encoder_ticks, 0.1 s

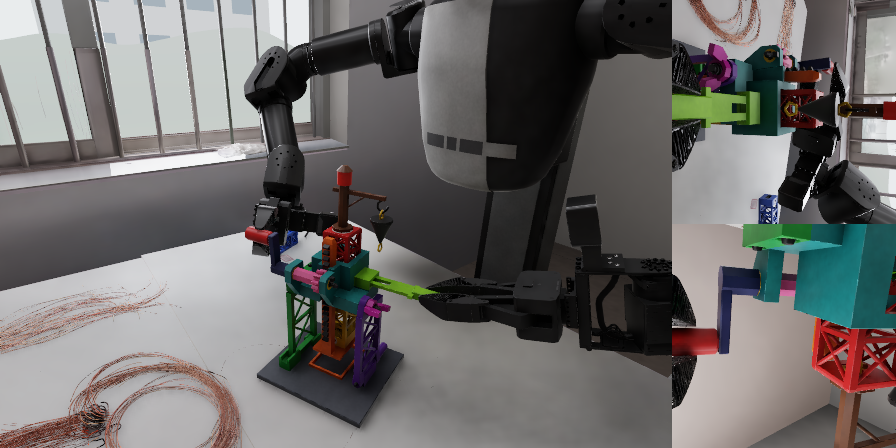R joints 105 -128 -53 -102 25 18 -59, 470 -69 237, 59 77 23, -25 -9 96, 21. L joints -14 81 -66 -111 45 -32 -20, 316 139 177, 36 -90 -24, -93 -37 -1, 18. Camera 712 435 479, -57 -73 -38, -79 61 1
3247,586,1446,886,2337,2255,1382,21,1892,2969,1303,787,2556,1684,1823,18

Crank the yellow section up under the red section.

3249,564,1437,917,2323,2243,1381,6,1892,2969,1303,788,2556,1684,1823,3
